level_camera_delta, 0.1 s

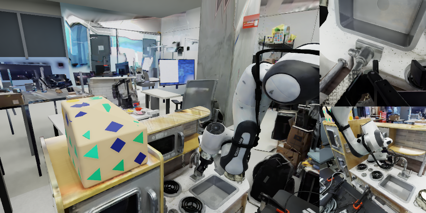R 232 580 813, 2 89 45, -65 35 -67, 50. Camera 737, 0 27 96, 100 0 0

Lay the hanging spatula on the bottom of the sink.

R397530488502486526499
